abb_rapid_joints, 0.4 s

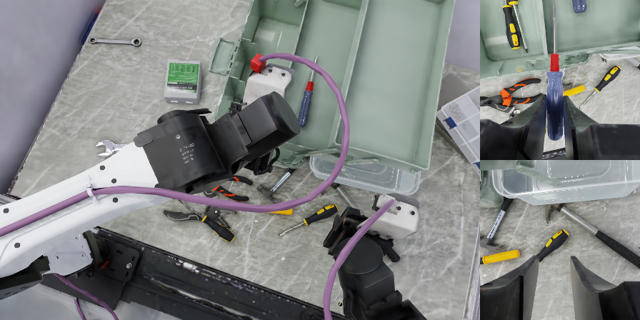R joints 44 57 46 -37 32 30, 238 -179 174, 78 1 -63, 1 -100 -1, 32. L joints -45 98 98 -55 -14 -41, 308 18 228, 55 -23 -80, -7 -97 23, 17. Camera 160 16 763, 20 6 -98, 33 -95 1
T_ROB_R: MoveAbsJ [43.7,57.2,45.9,-36.7,31.9,30.4], vmax, fine, tool0;
T_ROB_R: g_MoveTo 32.4;
T_ROB_L: MoveAbsJ [-45.1,98.4,97.5,-55.1,-13.7,-41.1], vmax, fine, tool0;
T_ROB_L: g_MoveTo 16.9;

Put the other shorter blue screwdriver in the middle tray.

T_ROB_R: MoveAbsJ [43.6,57.9,44.9,-36.5,30.4,29.5], vmax, fine, tool0;
T_ROB_R: g_MoveTo 32.9;
T_ROB_L: MoveAbsJ [-41.9,109.3,111.6,-53.4,-8.9,-38.7], vmax, fine, tool0;
T_ROB_L: g_MoveTo 0.0;
